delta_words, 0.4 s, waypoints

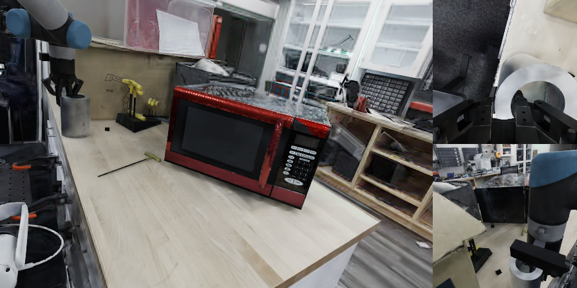R -511 303 916, 0 100 0, 64 0 77, 20. Camera 439, 7 37 93, 98 -19 0

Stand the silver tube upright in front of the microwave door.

R right 11 up 19 near 10 tipaway 0 close 20
